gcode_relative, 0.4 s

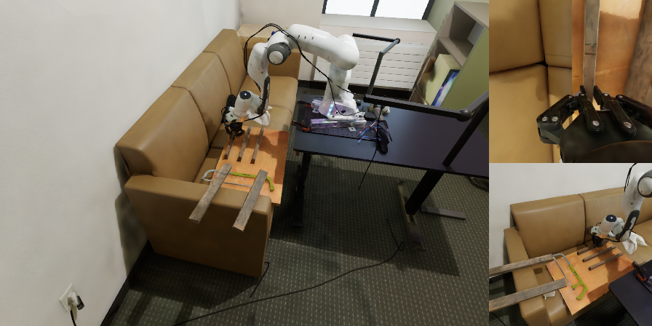R 585 42 90, 26 -1 -97, -96 -5 -26, 23. Camera 151 1418 1197, 18 -71 -68, -97 -25 0

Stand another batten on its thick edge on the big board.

G91 G1 X0.4 Y-0.1 Z0.6 A0.0 B0.0 C0.0 S3.8
